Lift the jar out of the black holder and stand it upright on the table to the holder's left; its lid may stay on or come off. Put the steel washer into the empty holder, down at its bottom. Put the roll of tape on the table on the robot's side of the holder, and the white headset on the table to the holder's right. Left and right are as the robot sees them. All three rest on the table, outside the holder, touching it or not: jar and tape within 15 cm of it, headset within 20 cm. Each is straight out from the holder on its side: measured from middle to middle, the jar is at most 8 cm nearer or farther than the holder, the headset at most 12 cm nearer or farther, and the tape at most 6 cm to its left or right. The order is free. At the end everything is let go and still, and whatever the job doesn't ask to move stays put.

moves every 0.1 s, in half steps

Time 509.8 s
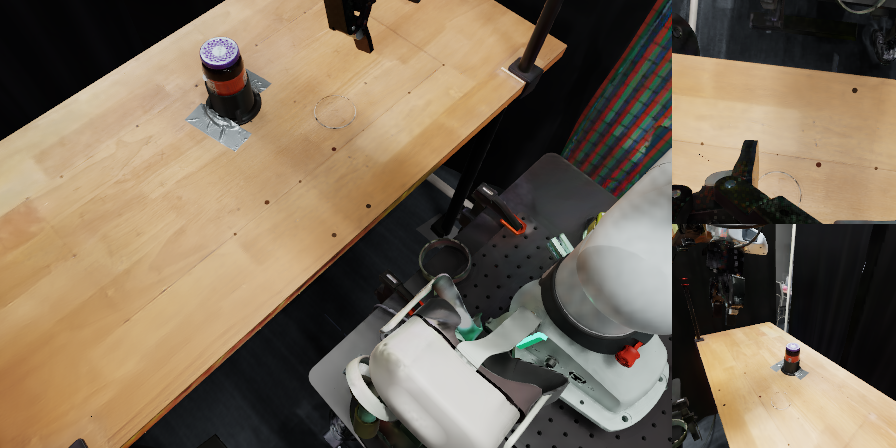C563 R516612370525597493437511423088e584520294

R483506511500502502500
R467512521502504504500
R434524543504506510500
R405534560503510514500
R377542577503514516500
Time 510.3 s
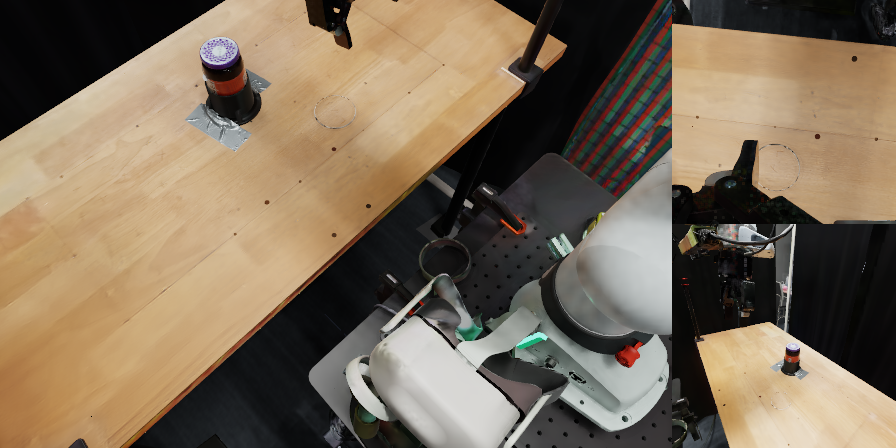C563 R510614374520598496436510424088e582520297

R360548586503516518500
R350552594503518518500
R346554595503518518500
R348556594501516518500
R352558592501516516500
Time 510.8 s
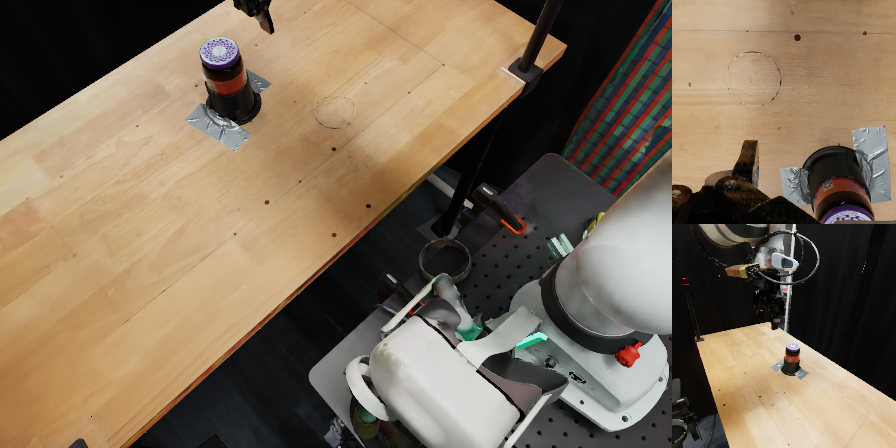C563 R486624390508600500429505430088e566521314

R358562588499514514500
R362564586499512512500
R377564577498510508500
R389562569498508506500
R409550558498506502500
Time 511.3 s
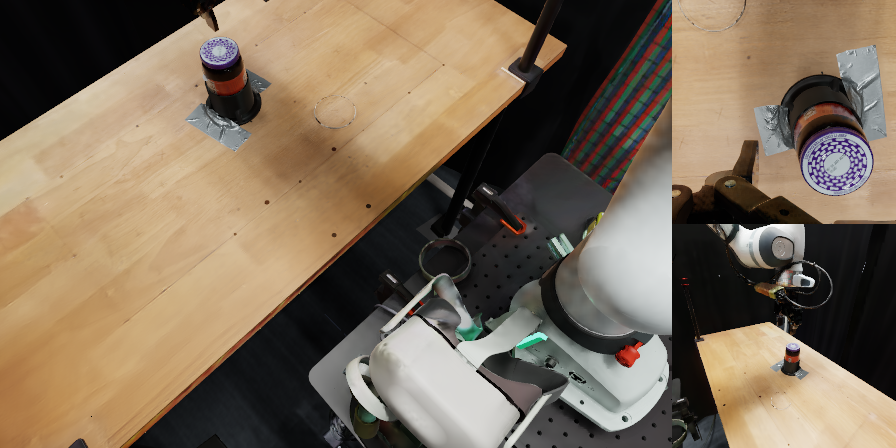C563 R462637404500600500425500434088e550530332

R426540549
R444526538
R461516530
R475508521
R487500515
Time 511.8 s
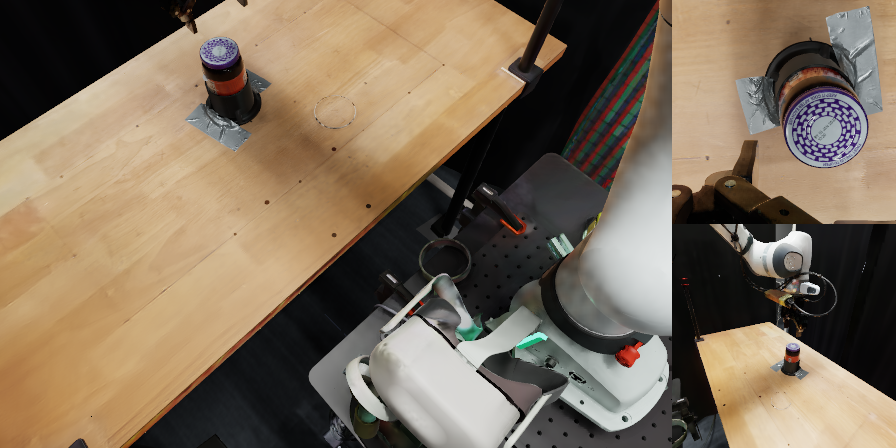C563 R454643409499600499424498435088e543537338

R494498510
R498496508
R500496506
R500498506
hold
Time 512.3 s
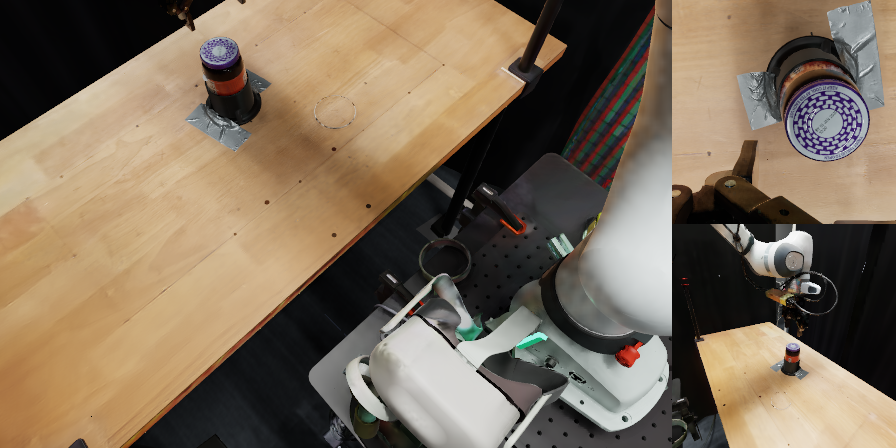C563 R453642410499600500424499435088e542537339

hold
hold
hold
hold
hold
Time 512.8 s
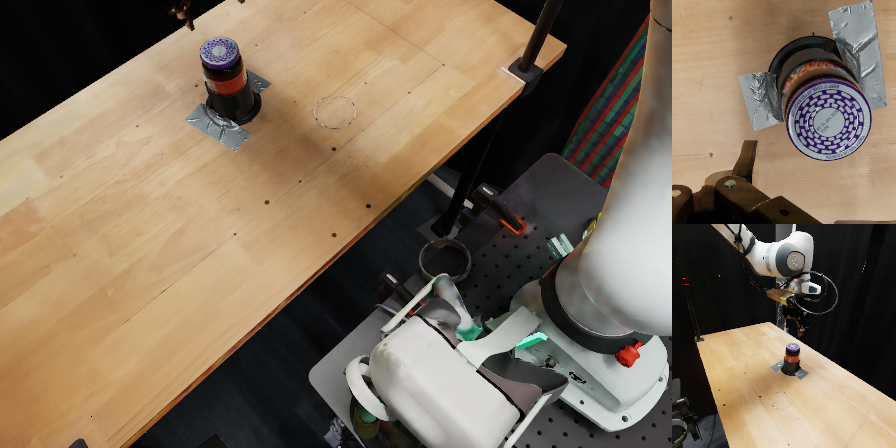C563 R453643411500600500424500436088e541539340

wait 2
R498516500
R494536502
R490564506
R484586509
R481578511
R481582511
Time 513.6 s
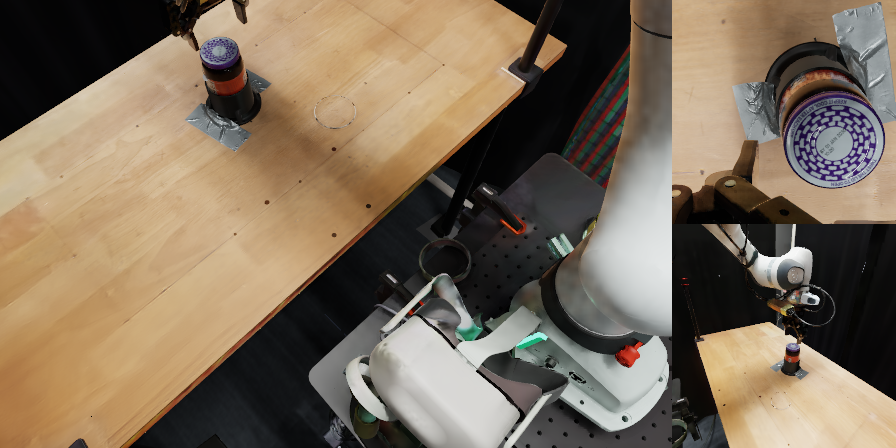C563 R452654410502600498424500435088e538542343

R483576511
R485562511
R488556509
R490548510
R490540510
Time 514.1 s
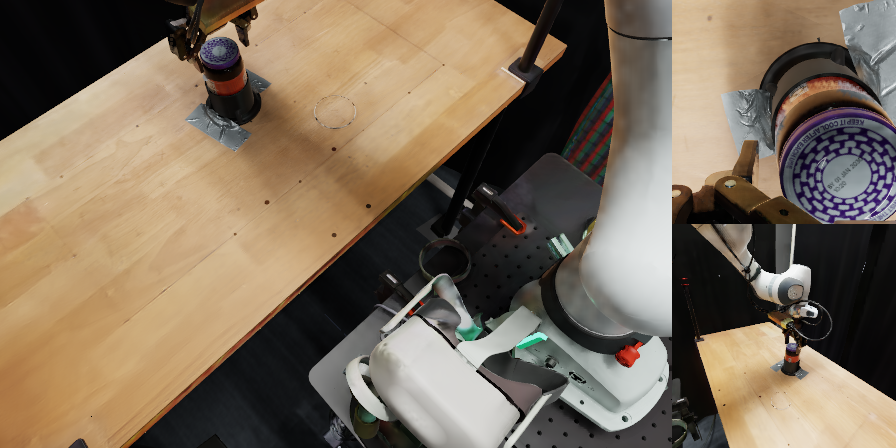C563 R451665411502600498424500435088e535547346

R492530508
R492526508
R494522508
R494520508
R494520508
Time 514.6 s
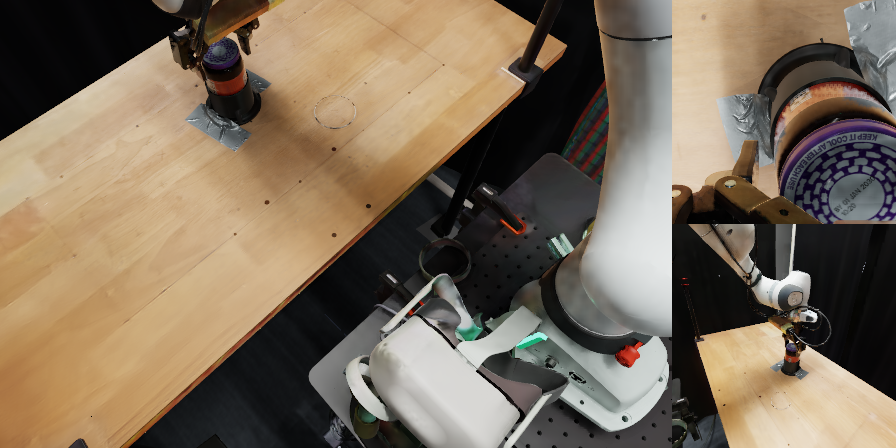C563 R451670411502600498424500435088e534549347

R494516506
R494516506
R494516506
R494512506
R494510506
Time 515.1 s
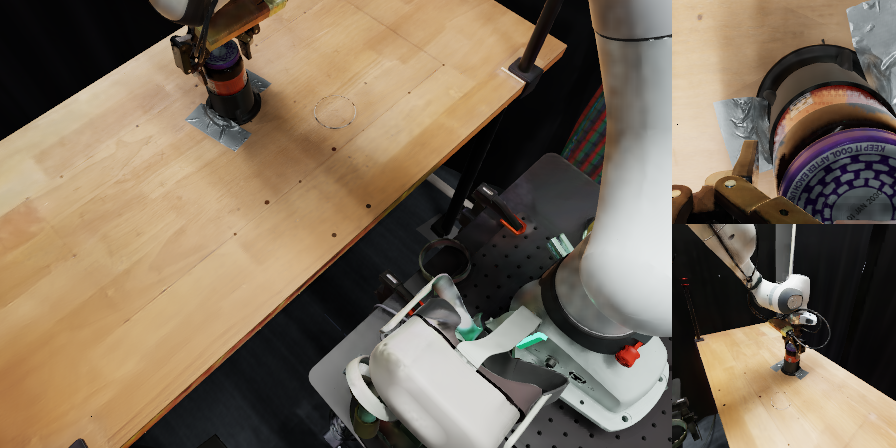C563 R451673411502600498424500435088e533550348

R494506508
R494504508
R494502508
R494502506
R496502504
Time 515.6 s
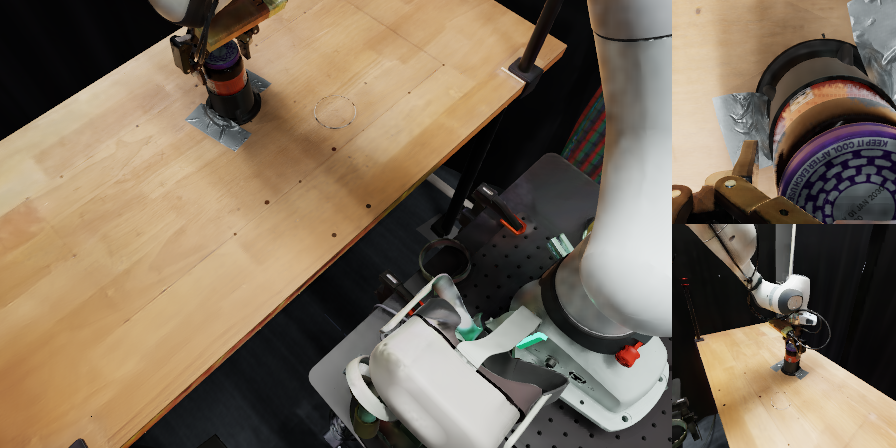C563 R450673412501600499424500435088e533551348

hold
hold
hold
hold
hold
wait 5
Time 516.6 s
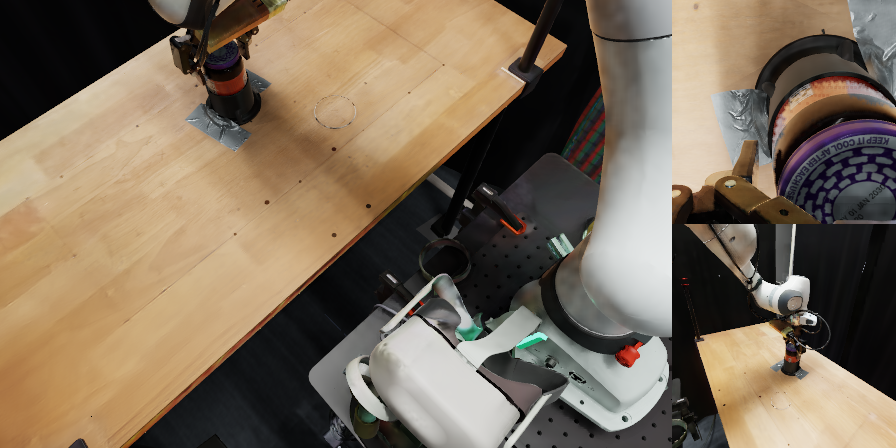C563 R450674412500600500424500435088e533551348

R502500498500500500460
R502500500500500500460
R502498500500500500460
R502498500500500500460
R502498500500500500460
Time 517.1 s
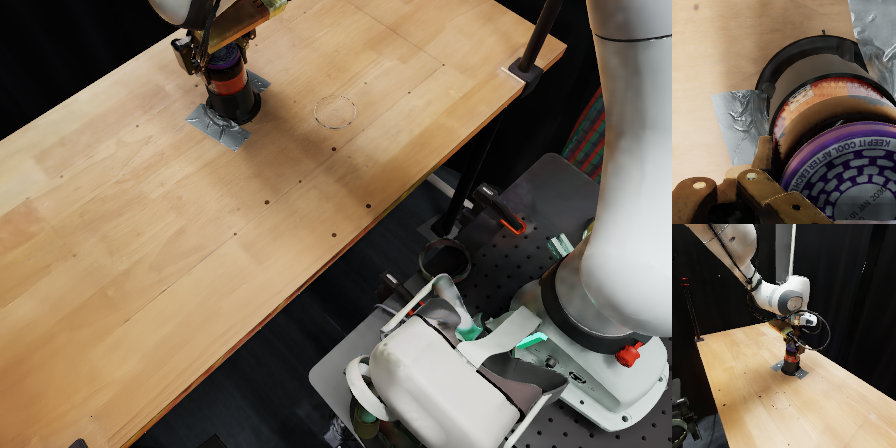C563 R450674412500600500424500435073e533551348

R502498500500500500460
R502478500500500500460
R500458500
R502418498
R502378498
R494344492
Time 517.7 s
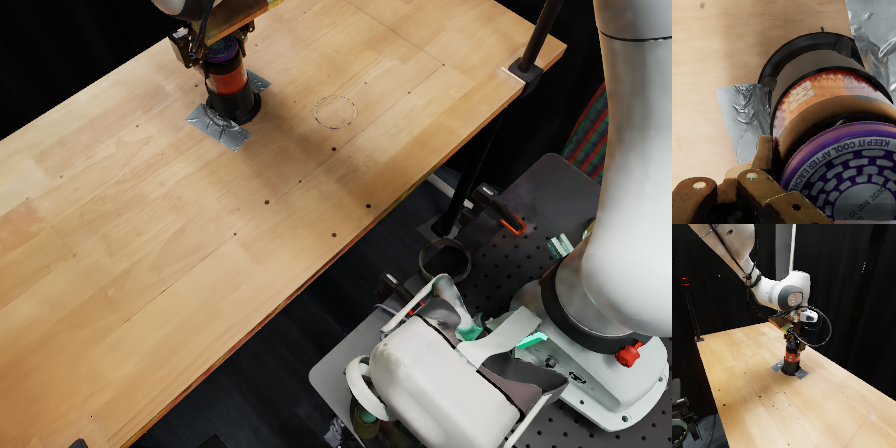C563 R450668412500600500424500435073e534548346

R489328485
R465362464
R446404444
R435446435
R425472429
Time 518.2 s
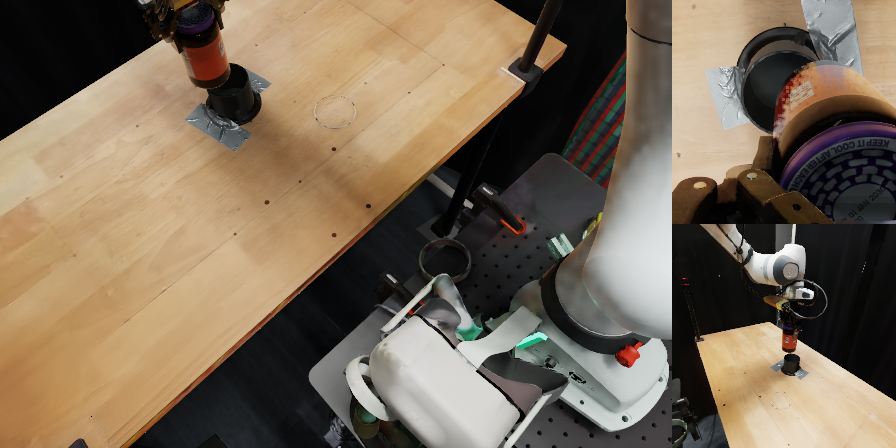C563 R444649405500600501424501435073e536542340

R423482433
R424482443
R424498451
R424512455
R433518465
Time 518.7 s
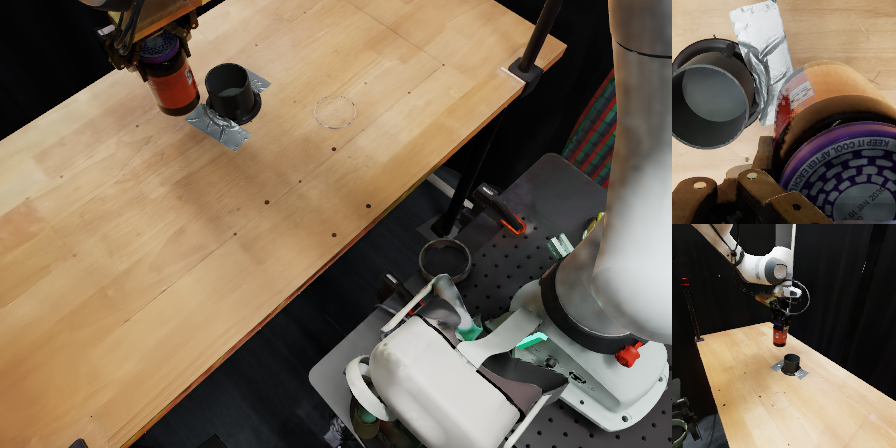C563 R432652392500600501424501435073e531544337

R447538478
R460554492
R468550503
R474550509
R476542511
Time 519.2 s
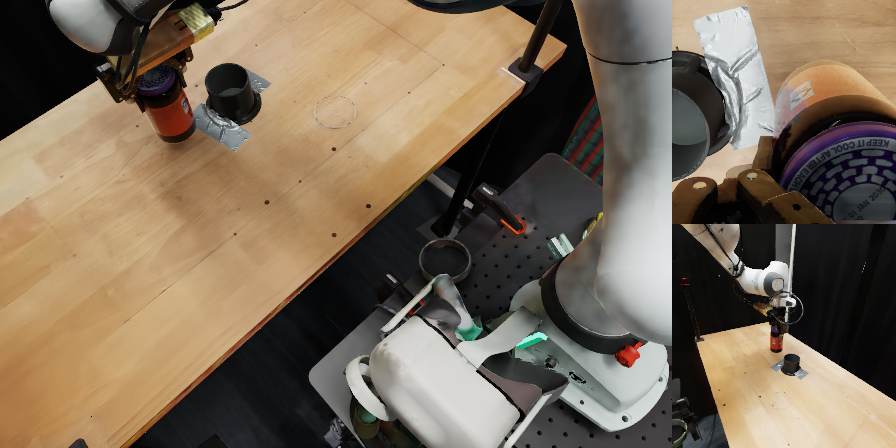C563 R429664388502600500424501435073e526550339

R476534511
R477516513
R477510513
R477506513
R477504513
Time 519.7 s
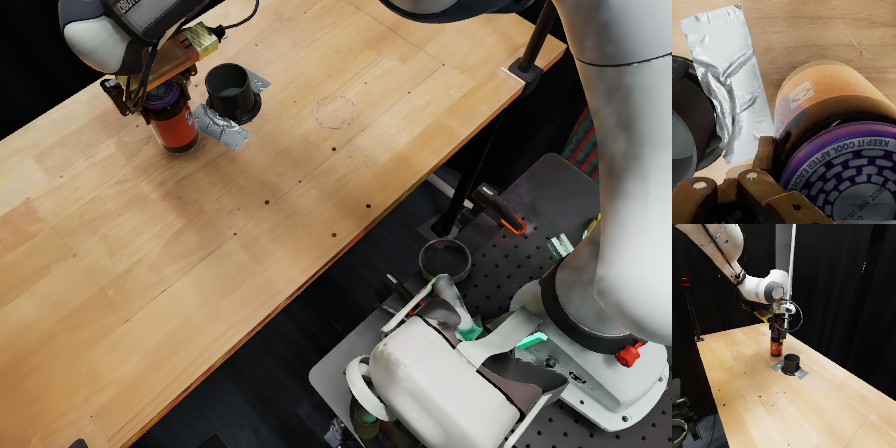C563 R429671388502600499424501435073e524553340

R480504511
R480504511
R480502511
R480500511
R480500511
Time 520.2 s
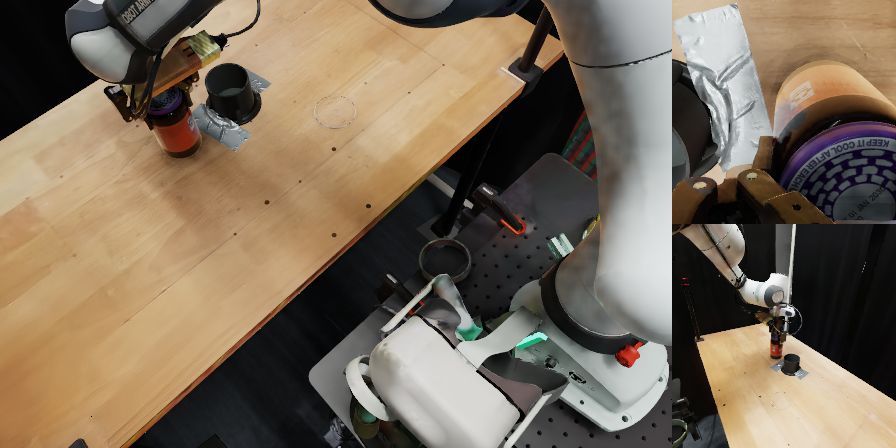C563 R429674388501600499424501435073e523555341

R479496513
R479492513
R481492511
R481492511
R481492511
R484492509
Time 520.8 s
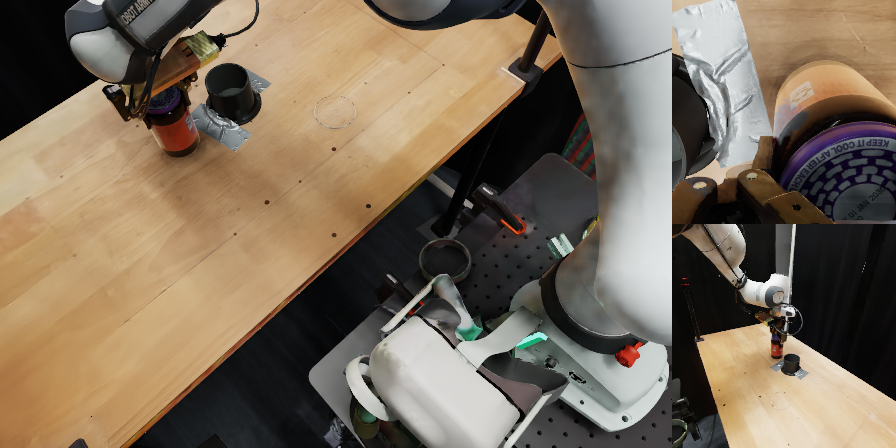C563 R427674389501600500424500436073e523555341

R488492507
R494494502
R498496500
R502496496
R504498496
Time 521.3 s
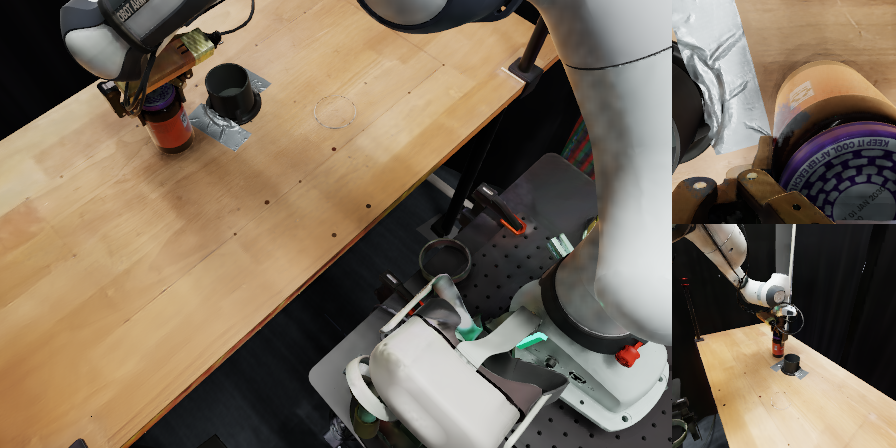C563 R426674390500600500424500436073e522556341

R504498496
R504498498
R504498498
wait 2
R502502498
R502506500
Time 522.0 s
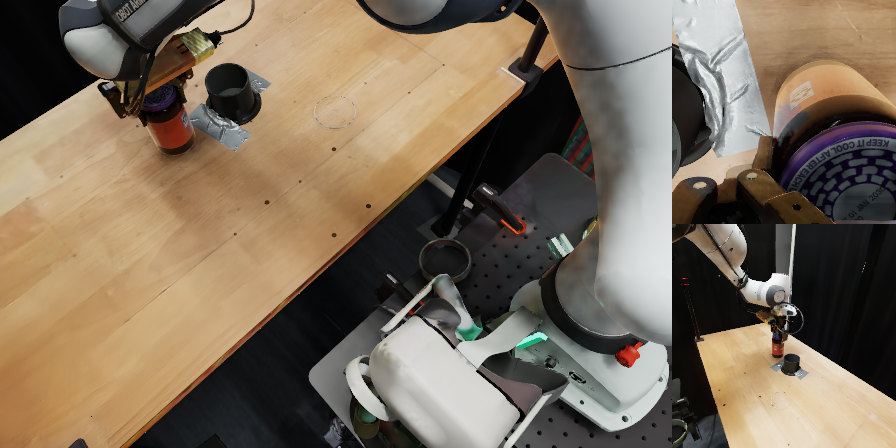C563 R426674390500600500424500436073e522556341

R502506500500500500515
R502506498500500500515
R502506500500500500515
R502506498500500500510
R506510496
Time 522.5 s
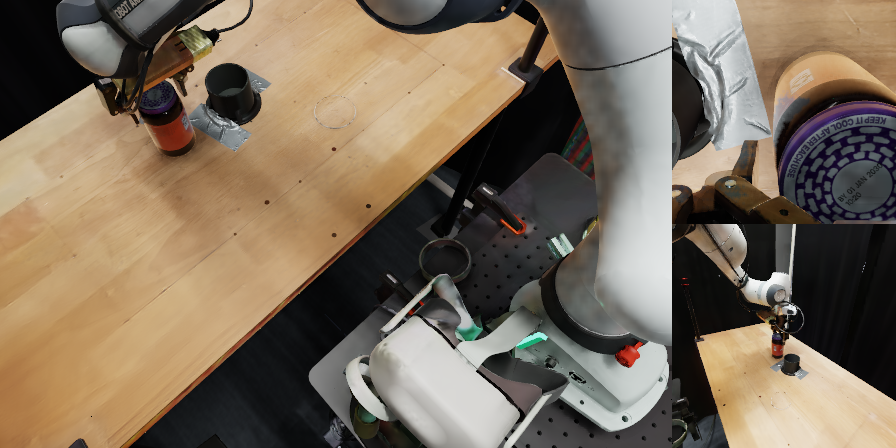C563 R425673391500600500423500436088e522556341

R508512494
R508512494
R508512494
R506512496
R504508498
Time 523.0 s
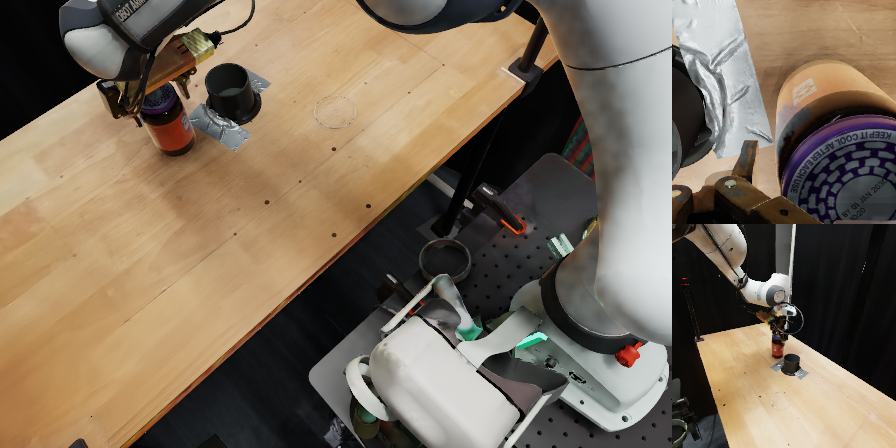C563 R426674390501600500424500436088e522556341

R500504500
hold
hold
hold
hold
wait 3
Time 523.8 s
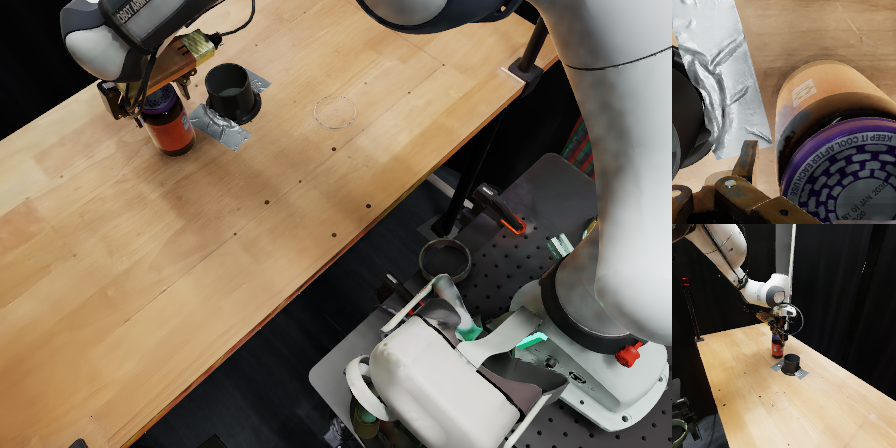C563 R426674390500600500424500435088e522556341

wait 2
R500480500
R500460500
R502418500
R502382498
R523360481496506490500
R540354464491514482500
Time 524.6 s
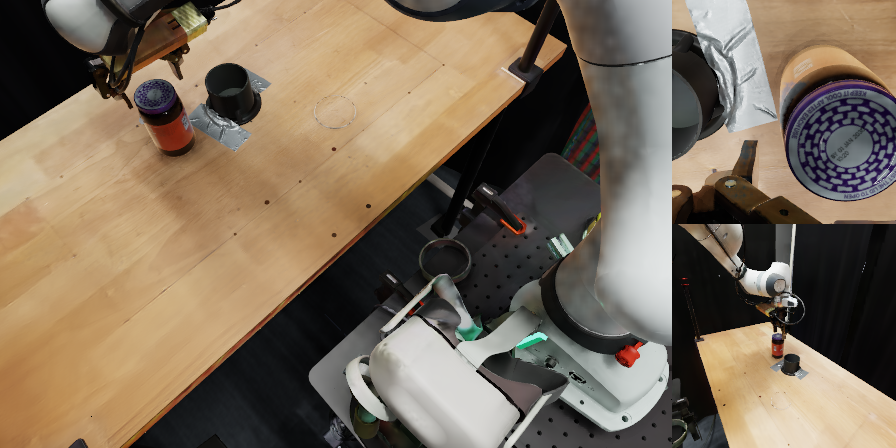C563 R427661391501600501423502437088e525551339

R561386441487522471495
R571420425483528465495
R586454410480536459492
R594472404478542453500
R600476400476546451492
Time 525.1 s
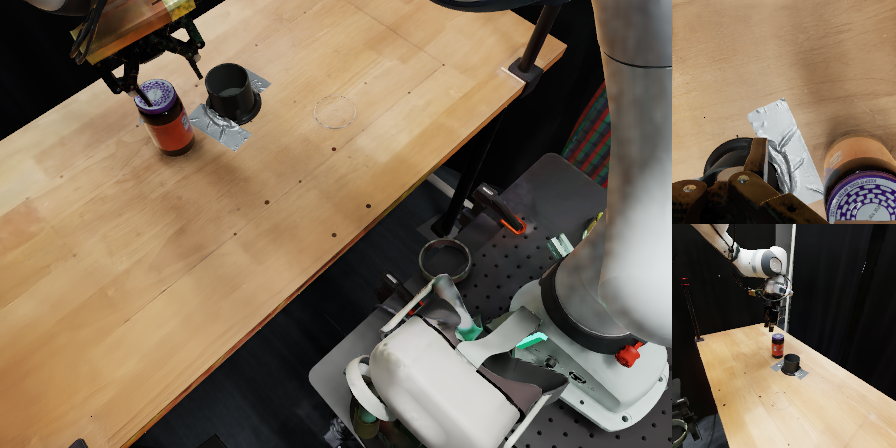C563 R440649379522597492414515451079e528546335

R600474398476546449495
R600468398476546449492
R599466396476548449500
R599464396476548449492
R599466394476548449500
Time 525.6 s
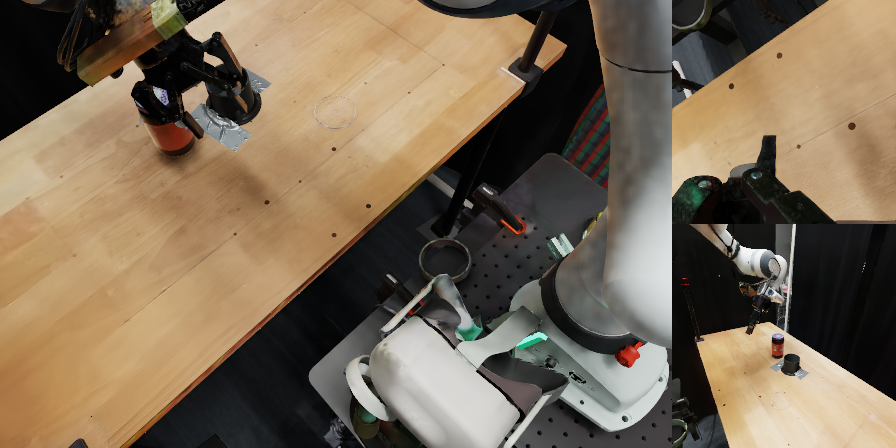C563 R462645360549580467413544476067e528546334

R601470394476548449492
R603470392476548447500
R599468394476546451493
R594466398478544453500
R592466398480540459494
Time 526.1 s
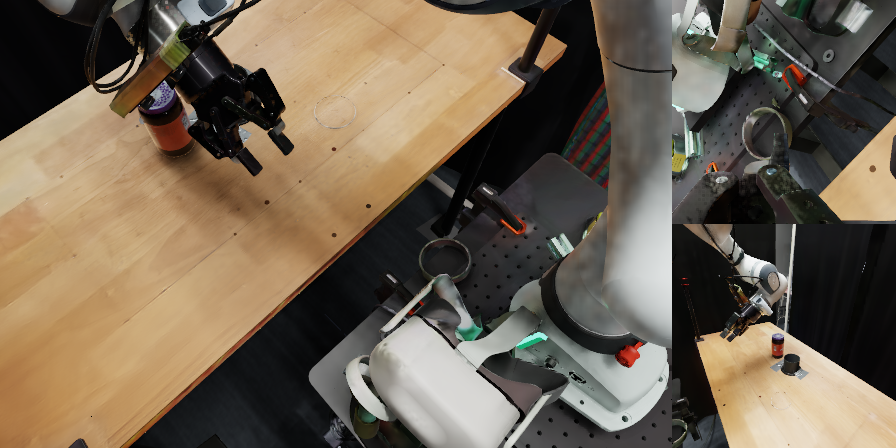C563 R480644343560556443428569492058e529545334

R592466398480538461500
R597474388481536467495
R599482380483532471500
R593490382487526479500
R583500387492520490500
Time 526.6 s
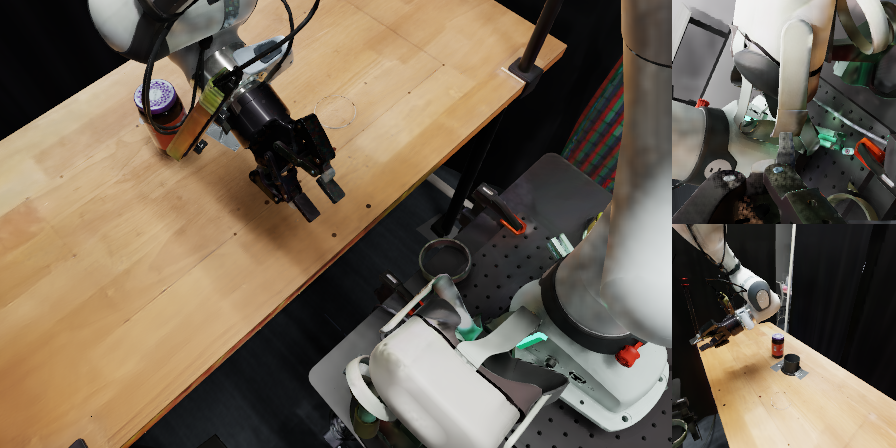C563 R498645325559537428444583497053e533540333

R564502405496514498500
R550502418498510502500
R531496437500506504500
R516492451500506506500
R503486466500506506500
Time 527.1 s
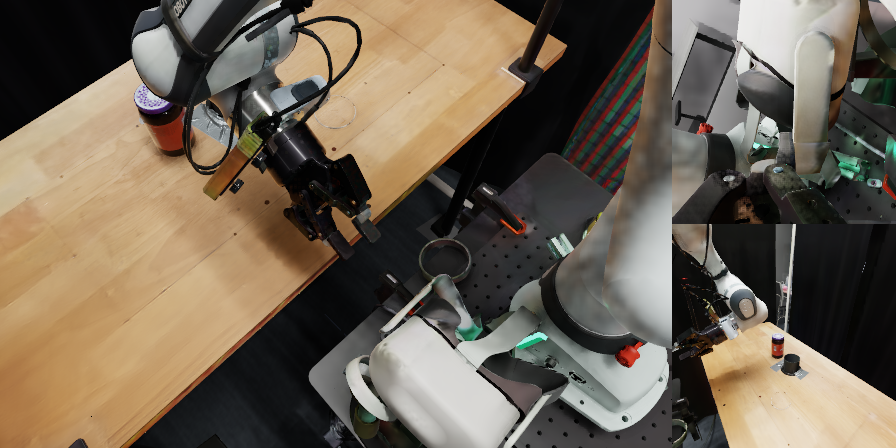C563 R507648314559535427447585497053e537536329

R495484476500506506500
R491482484500506506500
R489482485498506506500
R489484485498506504500
R489484485498506504500
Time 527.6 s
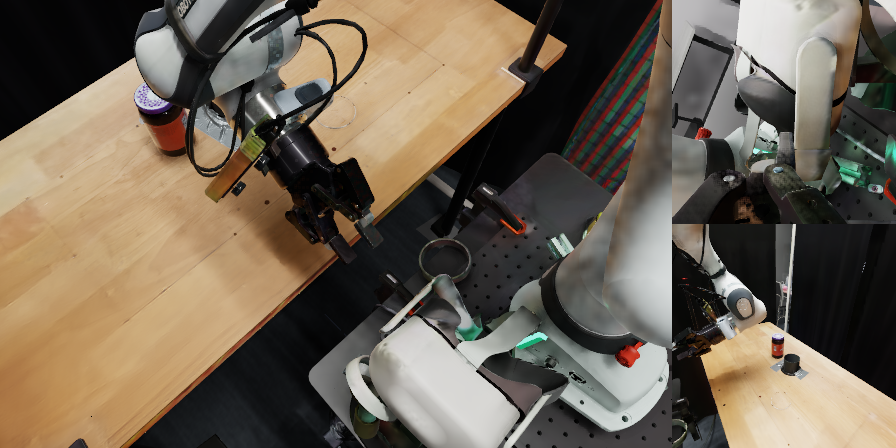C563 R507648313557535426446584498053e538535328

R490486490
R494488492
R498492496
hold
hold
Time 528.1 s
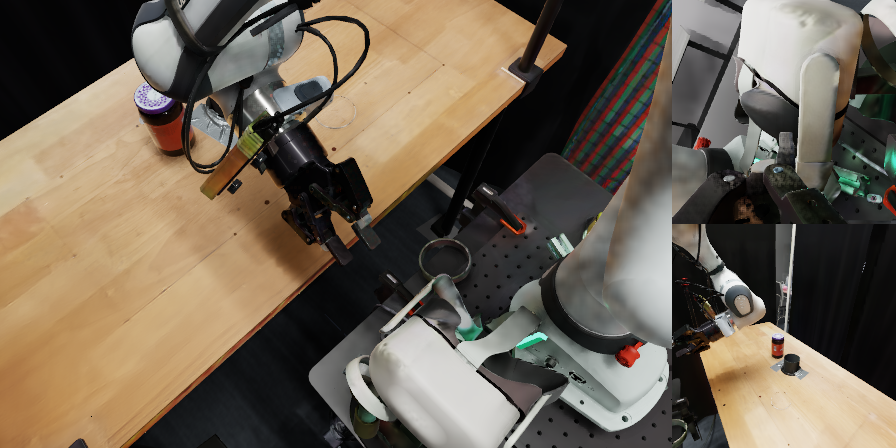C563 R506646312556536425444583499053e540533327

hold
hold
hold
hold
hold
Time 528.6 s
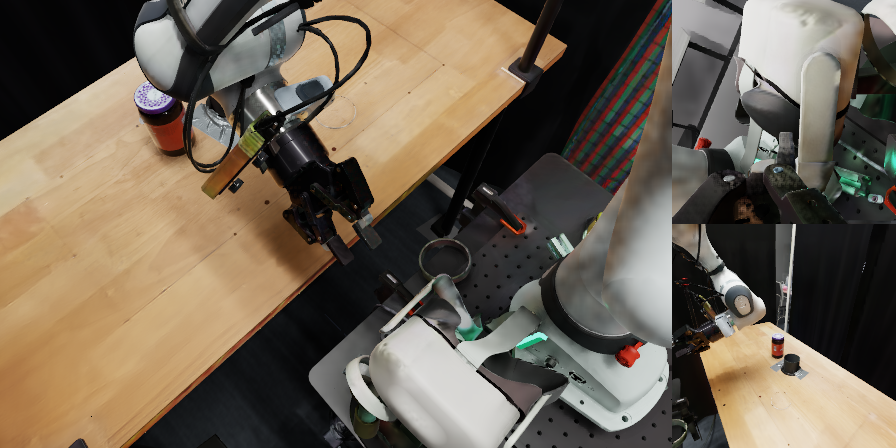C563 R507646312556536425445583499053e540533327

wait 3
R511510486500500502500
R521516471502500502500
R540522452
R551522440504500504500
R548516446504500506500
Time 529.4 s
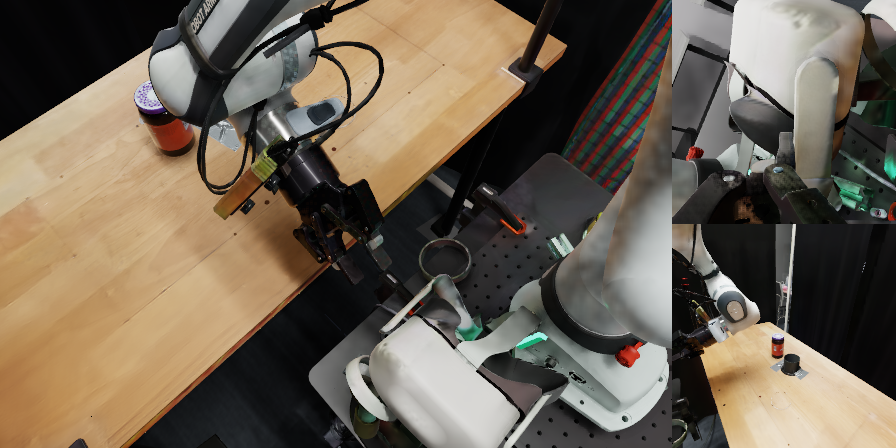C563 R511650306555536425445584499053e541533326

R544510452506500506500
R538506460504498506500
R534504463504498506500
R525502473502498506500
R521502477502498506500
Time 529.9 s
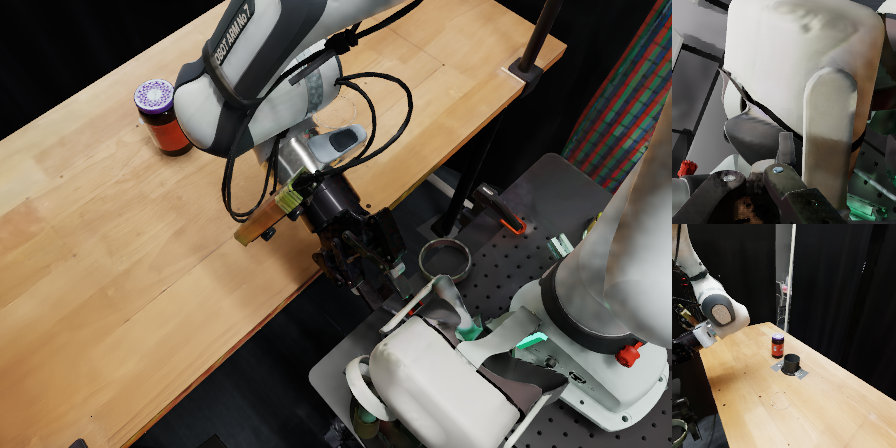C563 R516652299555537425445583501053e544530323

R519502481502498506500
R517502483502498506500
R517502483500498506500
R513500485500498506500
R513500485500498506500
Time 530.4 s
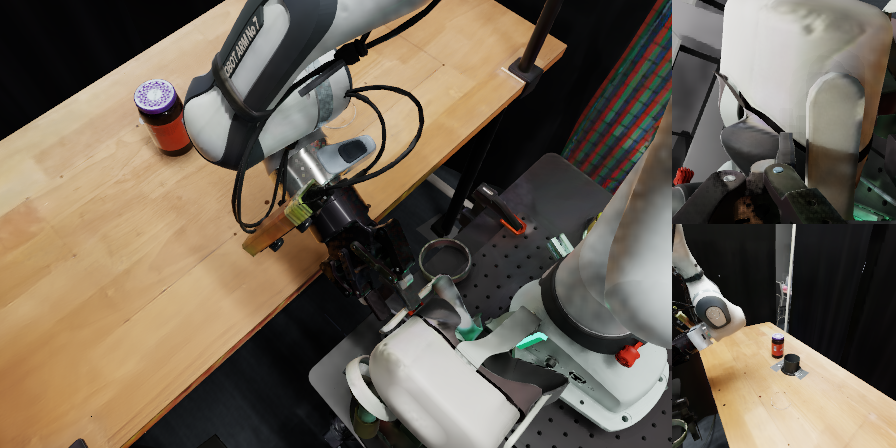C563 R519654296554537425445583502053e544530322

R513500485500496506500
R511498488500496506500
R508496492500496506500
R506494496500496506500
R504494498500498506500
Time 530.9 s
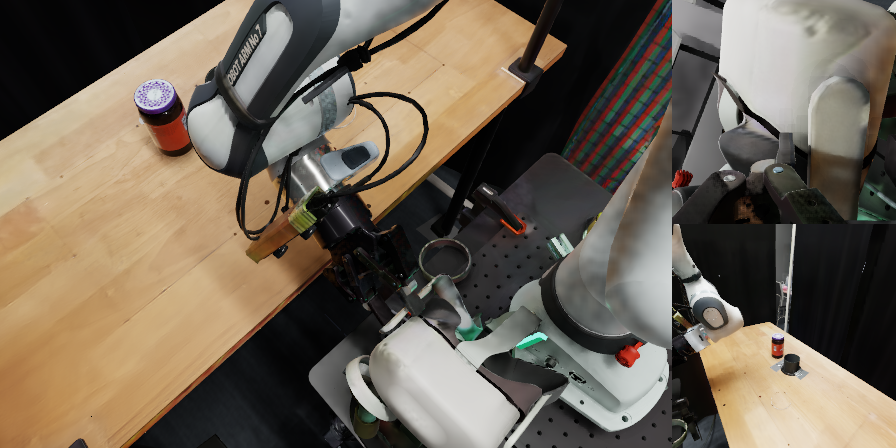C563 R520654295555538425445583501053e545529321

R504494498500498506500
R502496498
hold
hold
hold
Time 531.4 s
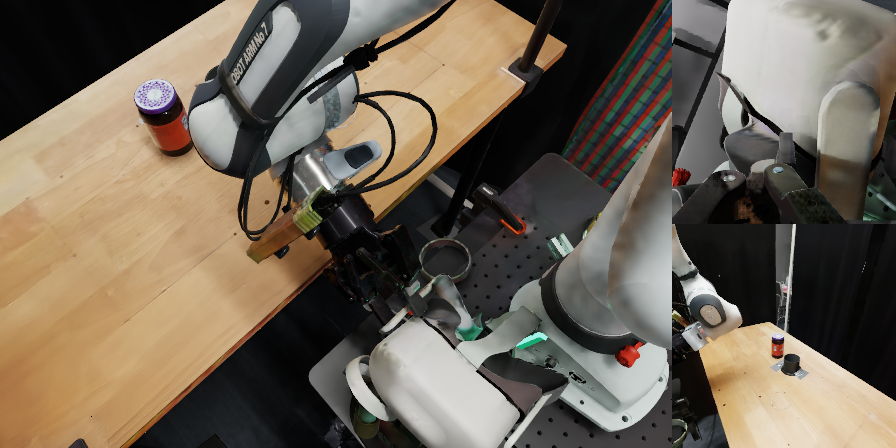C563 R520654294554539426442582501053e546528320

hold
hold
hold
R500502500500500500460
R500502500500500500460
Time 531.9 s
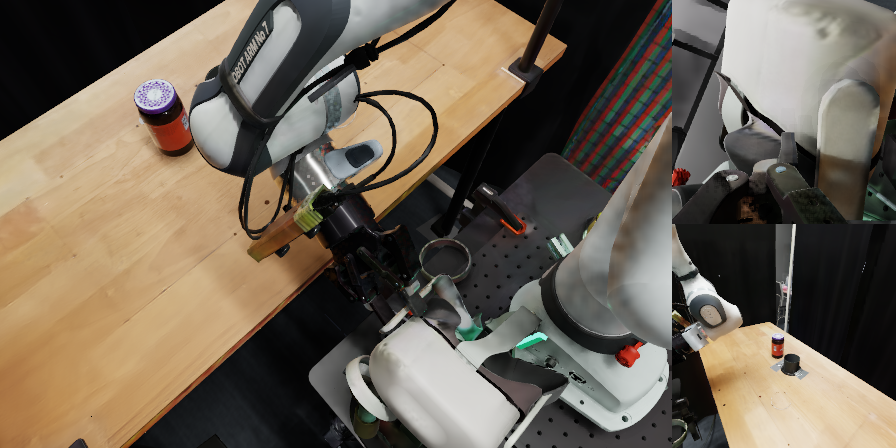C563 R520654294554539426442582501046e547528320

R500502500500500500460
R500502500500500500460
R500500500498500500469
R500500500498500500469
R496494496506500490469
R492486492513500481490
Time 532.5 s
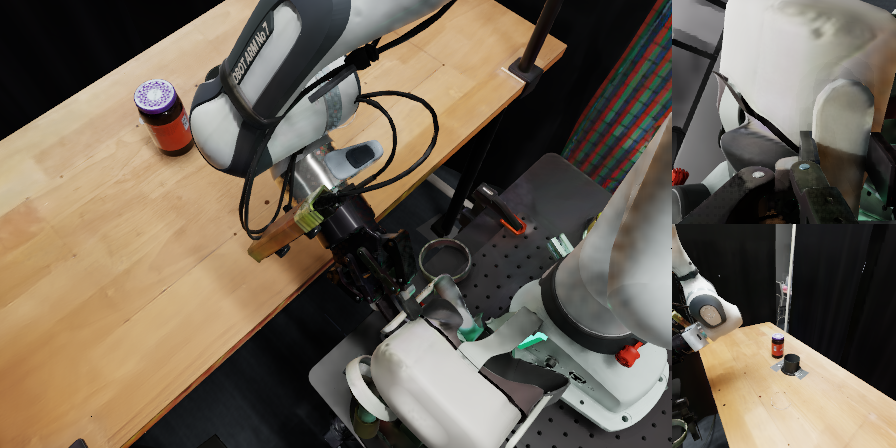C563 R520654294554539426443582502032e546528320

R487476487523500469490
R479466485532498459490
R473454485536498456490
R471446487538498454490
R466422507528496465490
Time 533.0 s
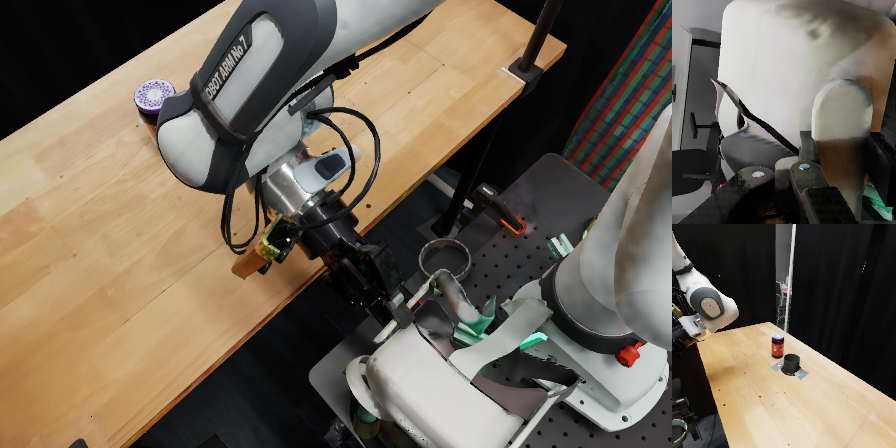C563 R517649291562539432461591517032e546528317

R465398527519496477490
R462400556509490484490
R464410581506486490490
R466428593502484490490
R466446599502482490490
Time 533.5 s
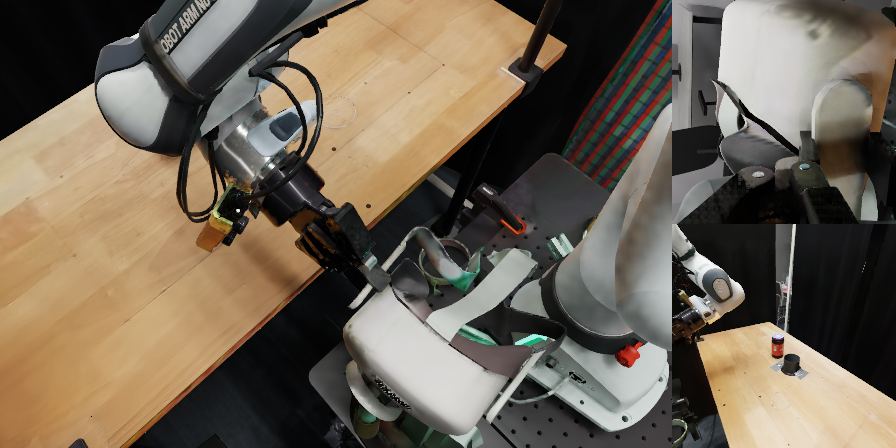C563 R510638301567542439464591522032e546528317

R464460601498480490490
R460470600496476490490
R469476577494480490490
R468480581495476488490
R470480587495472488490
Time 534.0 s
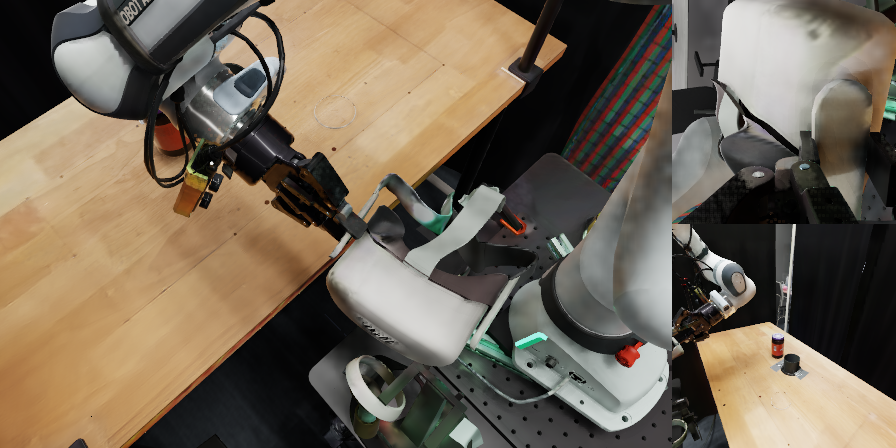C563 R504636315574542448462590519032e539532321

R468478599494468490490
R473478575494476490490
R475480579494470490490
R476482587494462490490
R481482577496464490490
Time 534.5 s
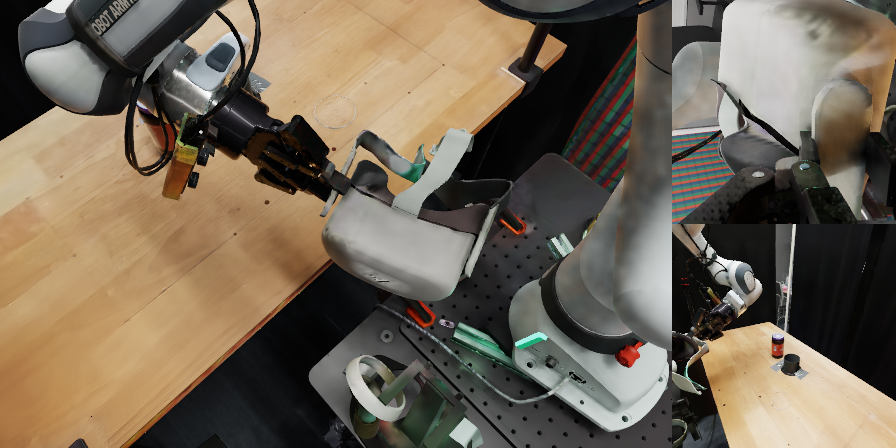C563 R500636330583542462459591512032e532538325

R479484579496460490490
R478486581496454490490
R480488587496448490490
R482490587496444490490
R482490585499444488490
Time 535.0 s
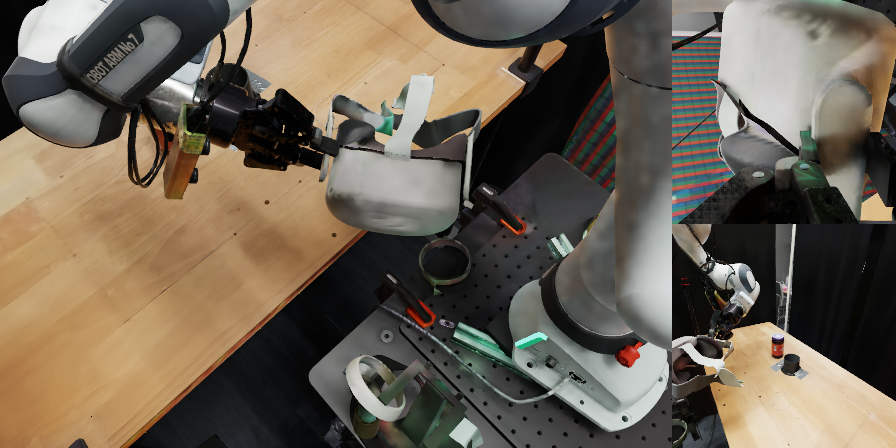C563 R497638345590541488458591499032e526543325

R484490583498444490490
R484494583498444490490
R482496585498444492490
R486498585500444494490
R490498586500444494490
